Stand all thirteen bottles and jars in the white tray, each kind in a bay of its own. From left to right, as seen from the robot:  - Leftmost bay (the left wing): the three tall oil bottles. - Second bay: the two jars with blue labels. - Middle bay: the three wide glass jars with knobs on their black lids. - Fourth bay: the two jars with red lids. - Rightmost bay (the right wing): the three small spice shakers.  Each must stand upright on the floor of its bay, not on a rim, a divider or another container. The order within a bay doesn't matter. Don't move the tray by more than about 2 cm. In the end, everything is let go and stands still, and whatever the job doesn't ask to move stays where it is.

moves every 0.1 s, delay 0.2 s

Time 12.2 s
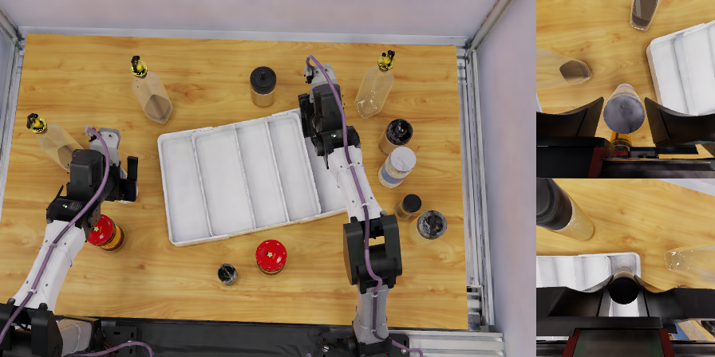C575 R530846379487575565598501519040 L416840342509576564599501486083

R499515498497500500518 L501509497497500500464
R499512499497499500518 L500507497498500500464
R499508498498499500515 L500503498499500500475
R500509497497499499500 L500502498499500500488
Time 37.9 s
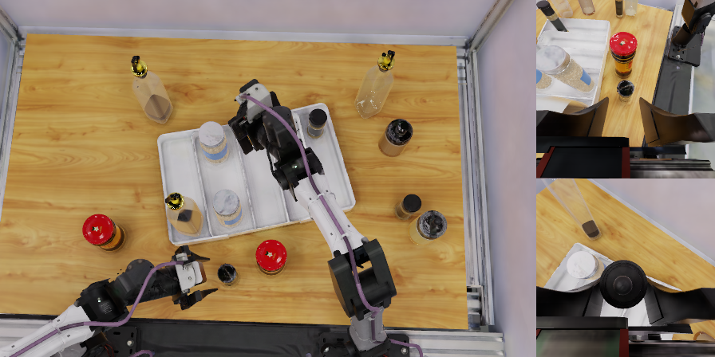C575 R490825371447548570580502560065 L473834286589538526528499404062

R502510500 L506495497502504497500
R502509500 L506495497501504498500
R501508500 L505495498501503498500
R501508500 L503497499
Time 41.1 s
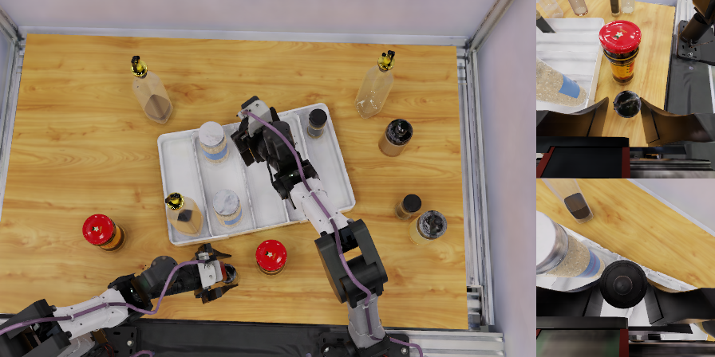C575 R490847370447550569580502560065 L483847289591533523524502403062

R500505499 L496509495
R500505499 L497508496
R501505499499500499516 L498504498499499501465
R501505499499500499516 L500501499500499500465
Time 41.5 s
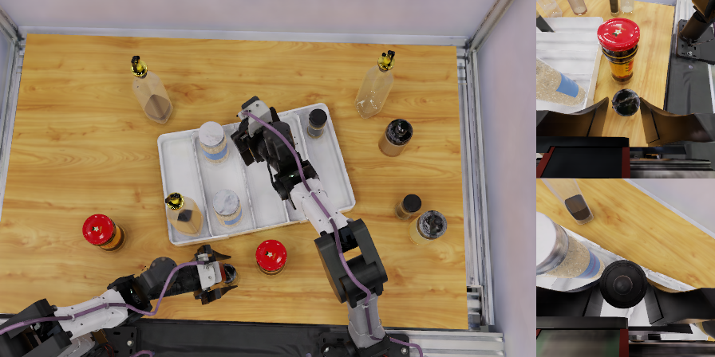C575 R490847370446548569580502560065 L483849288591534523524501403062

R501504498498500499514 L500499501500499500476
R502505497 L499499501500499500488
R502506497 L499500501500499500488
R502505497 L499499501500499500488
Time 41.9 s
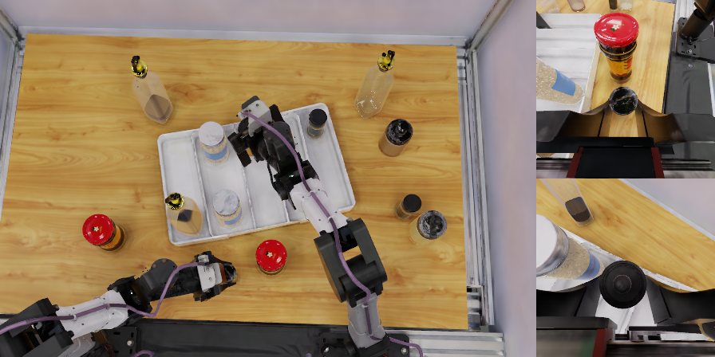C575 R490846371446547570580501561080 L483849288591534523524501403040

R501505496
R506504492496500498500 L502492503501500500490
R511502488495501497500 L505484504502501499490
R515489484495501497500 L504480503501501500490
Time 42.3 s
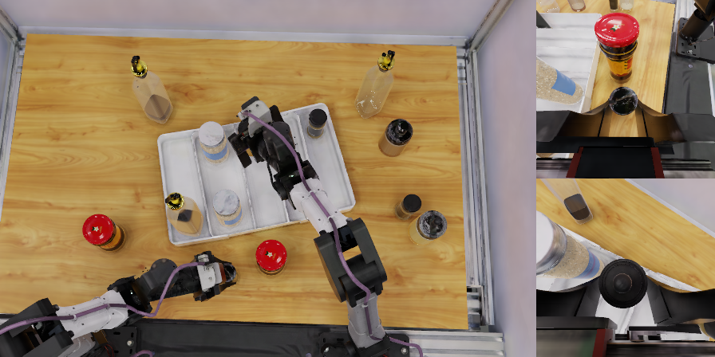C575 R490848370447549569580502560080 L483849288591534523524500403040

R517474481497500498500 L504477504
R517452482 L504468505501499500490
R518441484503500501500 L503462505501497500490
R517444486504500501500 L502449508501494499490
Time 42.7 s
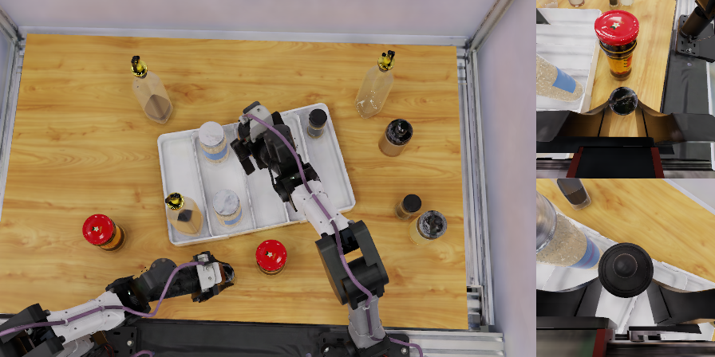C575 R492849365449556565580503560080 L481848287590537523525499403040

R516455486 L500441509501492499490
R524467479500500500500 L500431514501488499490
R532474473498501499500 L500425519501486499490
R549474462497504498500 L504427526501483499490
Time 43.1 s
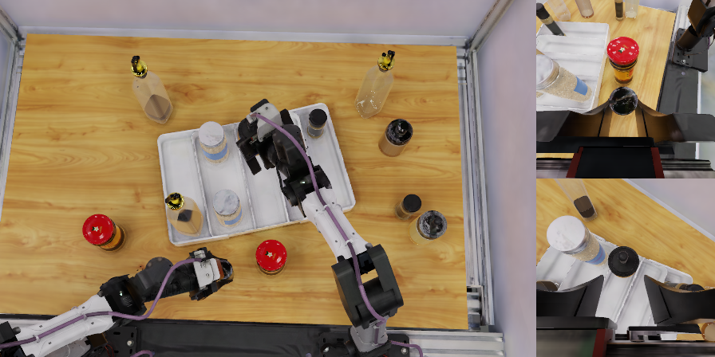C575 R496835362449553568580502559080 L481835289589536528530500405040

R561469455497506498500 L506432531500482499490
R571468449496509498500 L512441536500481499490
R576470446495511498500 L517448540500481499490
R577477446493513498505 L525454544501480499490
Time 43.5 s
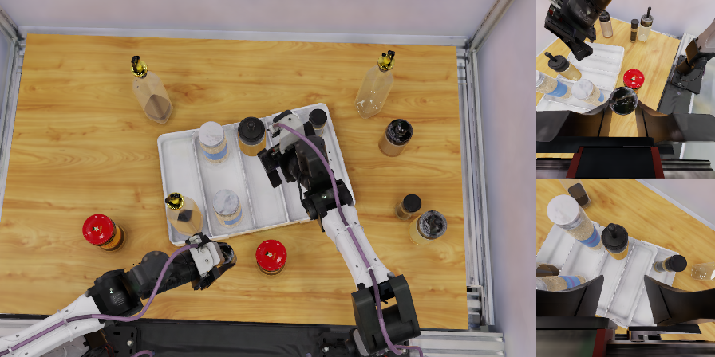C575 R511829352454557568584503554080 L484814296585534541543500410040

R577485444491514497505 L531456547501479498490
R575490444491514498505 L538460551502479497490
R573491444491513498500 L543464553503479496490
R572492446494512499500 L547471556504480494490
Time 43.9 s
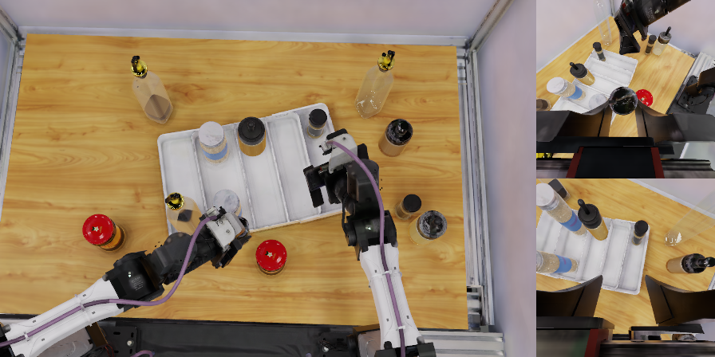C575 R536819338468560574592503539085 L492804308575536555559501419040

R570492448496511499500 L550474556504481492490
R568498450499509499500 L547485557504482492490
R566503452501507499500 L544491559505483492490
R557515458501504499500 L541500558505485493490
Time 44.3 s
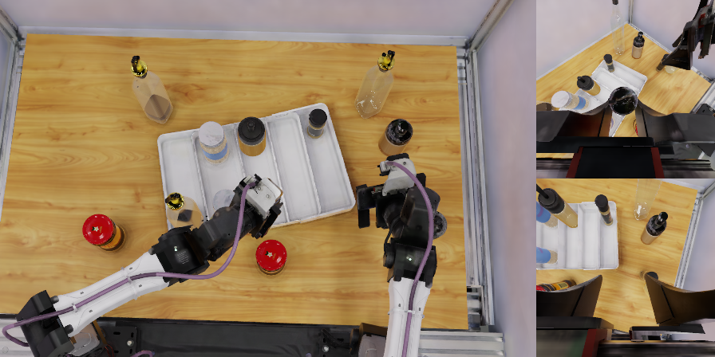C575 R563814324485562577598502518086 L508802324564537567572501430040

R549522464501502499500 L539506558505487493490
R533525473500499501500 L537511555504489494490
R525524479500499502500 L533514555504489494490
R513518487500498502500 L529513552505490494490
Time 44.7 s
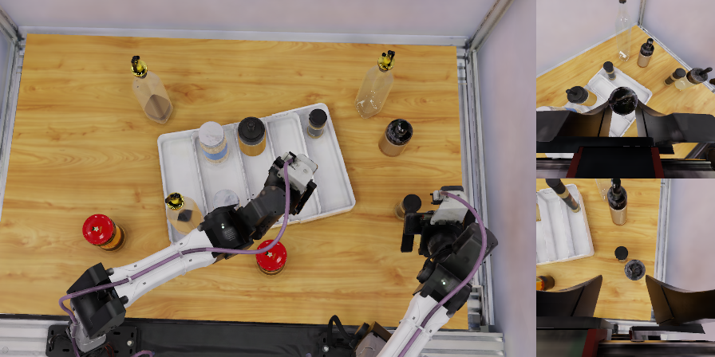C575 R586819310498563577600500502086 L522812338556538573579502439040

R505514491501497502500 L526511548505492494490
R498506496502496502500 L522510540504493495490
R496502499503496502500 L518508535504495496490
R496500501503497501500 L515502528504496496490
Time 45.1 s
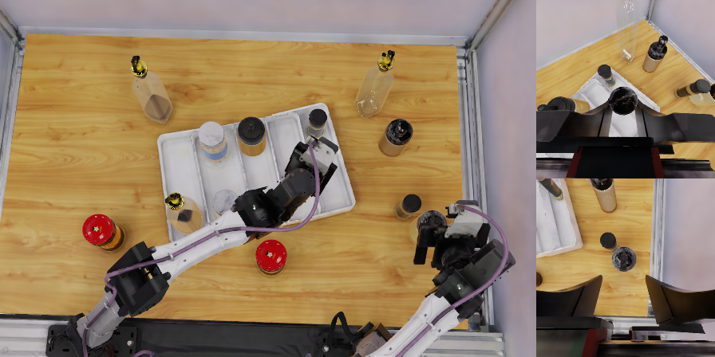C575 R592825305499565576600502499086 L532827350551540576583503444040

R495500501502497501500 L512499522504496496490
R496499501502497501500 L510493519504497495490
R496498501503498501500 L508489518504497495490
R496498501502498501500 L505483516505497495490
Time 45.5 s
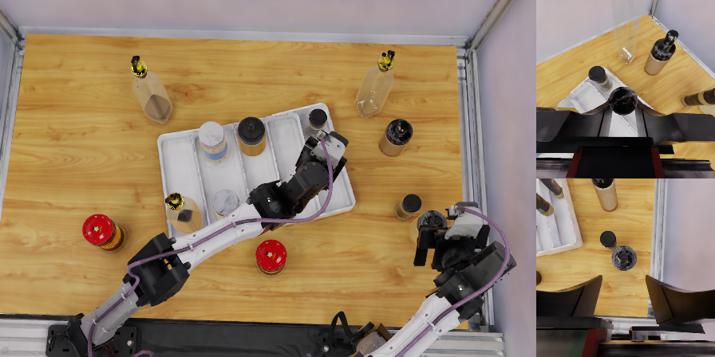C575 R592826304498565576600502501086 L537835355549540577583503445040

R497499500 L503479515505497495490
R499498500 L501478513505497495490
L500478513505497495490
L500478513505497495490
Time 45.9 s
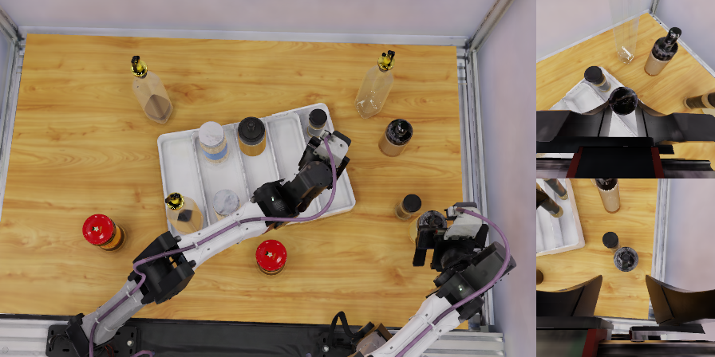C575 R591826305496564577600503502086 L538837355549540577584503445040

L501478513505497495490
L501479512504497495490
L500483511503498496490
L499492507
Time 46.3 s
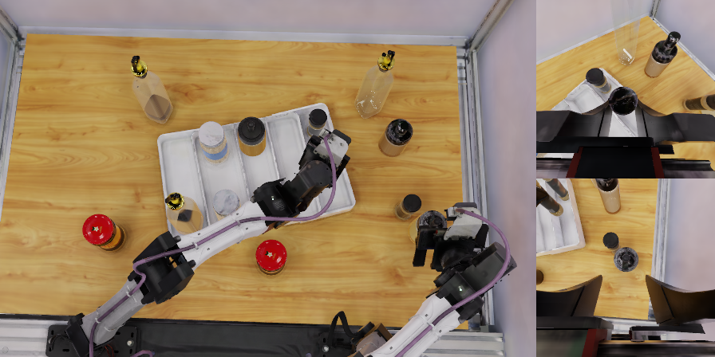C575 R591825305496563577600503503086 L539835357549538578584502446040

L499501502
L500505499
L501505497
L502504497
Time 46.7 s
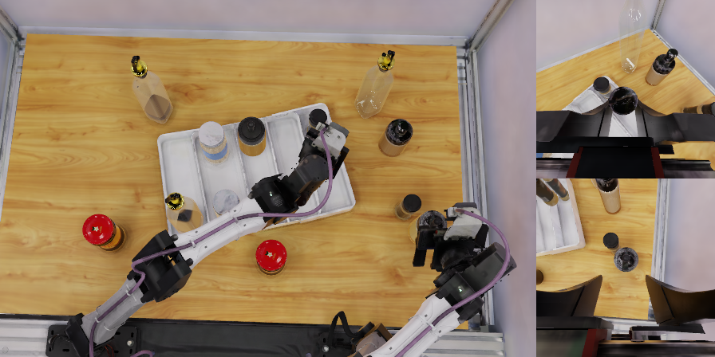C575 R591825305496563577600503503086 L538831360548534580586501448040

L501503497
L501502497
L501502497
L501501498
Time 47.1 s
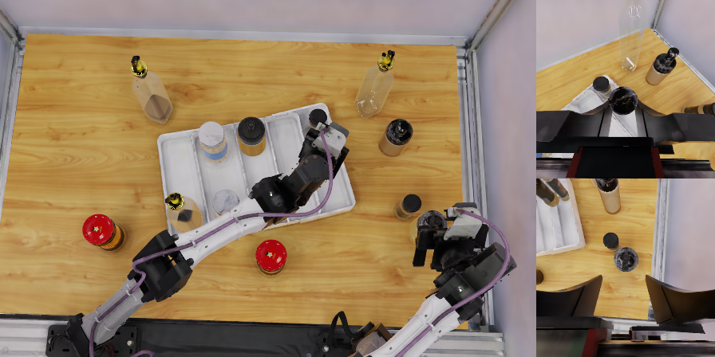C575 R591825305496563577600503503086 L538831360548535580586501448040

L500501498
hold
L500502499
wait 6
R502503504501501499500 L501505500501500499490
R504505508 L501509500
R508516513502502498500 L499517499
R512525518501504498500 L497525498501500499490
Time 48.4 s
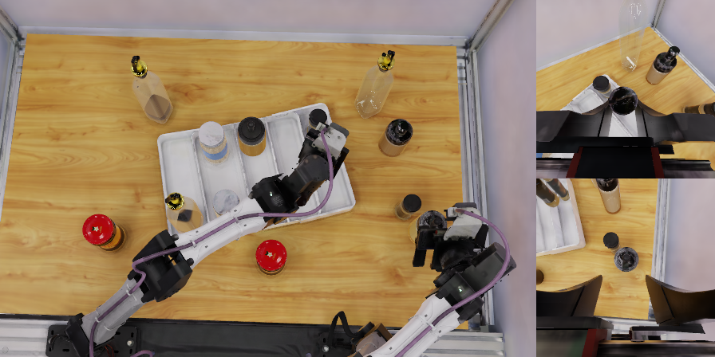C575 R591825305496563577600503503086 L538832360548535580585501448040

R511534521501504498500 L497536498
R509535524500504498500 L498537499501500500490
R508530523502503498500 L500528501
R507526523502503497500 L501525502
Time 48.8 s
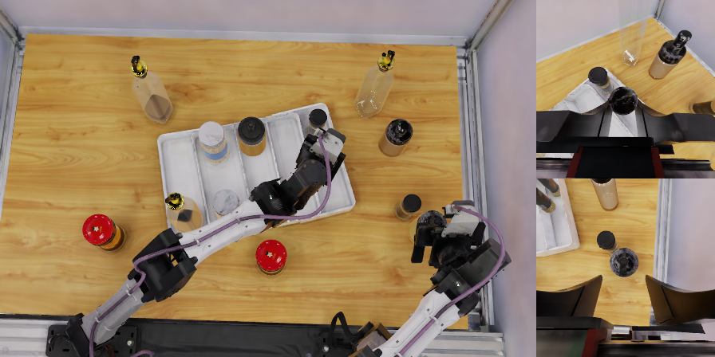C575 R592834308497564577600503502086 L537841359548537580585502448040

R505522519502502498500 L501519501
R502520517502500499500 L501513501
R501516514 L501509501
R501514512 L500508501
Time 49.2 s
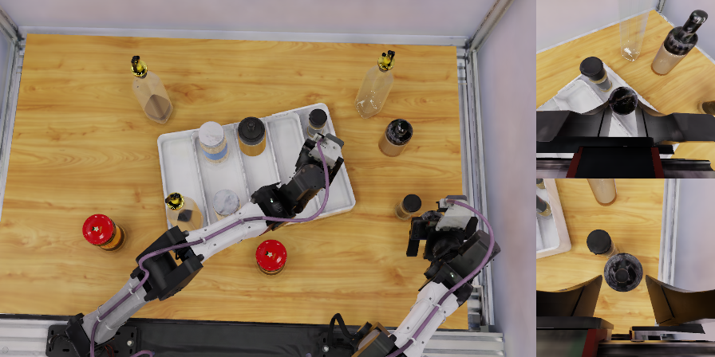C575 R592843312497565576600503501086 L537847359548536580585502448040

R501509510 L500509500
R501506510 L499511500
R502503508 L498511500
R502503506 L498510500
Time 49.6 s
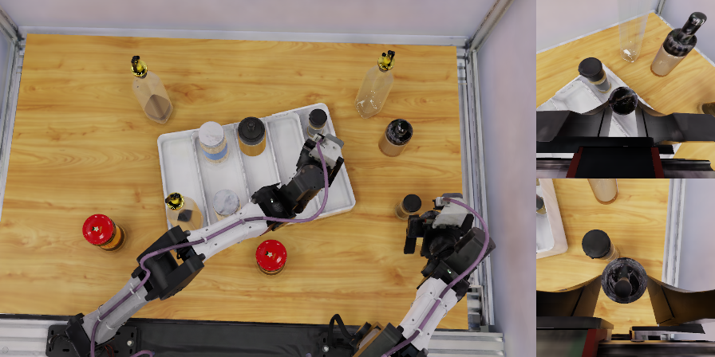C575 R591847314496564577600503503086 L538848359548535580585501448040

R501504504 L498509499
R501504503 L498509499
R500504503 L498508499
R500504503 L499505500
